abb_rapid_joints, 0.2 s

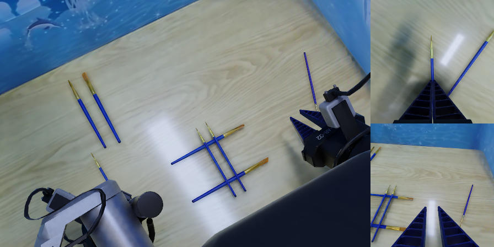R joints 43 -31 3 -138 -19 29 -84, 267 -279 111, 81 12 -57, 14 -99 -1, 23. L joints -50 41 -75 -113 36 89 -33, 279 132 12, 21 16 -96, 60 -80 0, 4. Camera 149 30 874, 26 -14 -95, -48 -88 0
T_ROB_R: MoveAbsJ [43.0,-31.4,3.2,-138.3,-19.1,28.5,-83.7], vmax, fine, tool0;
T_ROB_R: g_MoveTo 22.6;
T_ROB_L: MoveAbsJ [-49.7,40.8,-75.0,-112.8,36.2,88.6,-32.8], vmax, fine, tool0;
T_ROB_L: g_MoveTo 3.8;

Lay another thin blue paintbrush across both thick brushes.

T_ROB_R: g_MoveTo 21.9;
T_ROB_L: MoveAbsJ [-50.9,41.7,-74.7,-114.9,37.9,90.0,-33.5], vmax, fine, tool0;
T_ROB_L: g_MoveTo 0.0;
